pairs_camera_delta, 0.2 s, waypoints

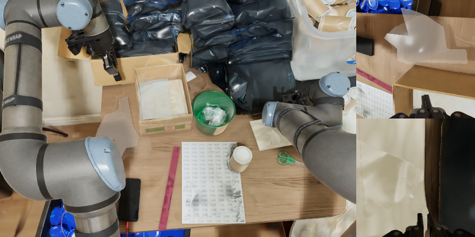R 445 -25 1094, 0 23 97, -20 -95 23, 9. L -203 -138 941, 23 73 64, -14 -63 77, 0. Camera 996, 0 -47 -88

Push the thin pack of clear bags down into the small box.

R: position x=+3 y=+3 z=+9 rotation rx=-0.2 ry=-2.5 rz=+1.0 grip=-9 | L: position x=+1 y=+0 z=+1 rotation rx=-0.1 ry=+0.0 rz=+0.0
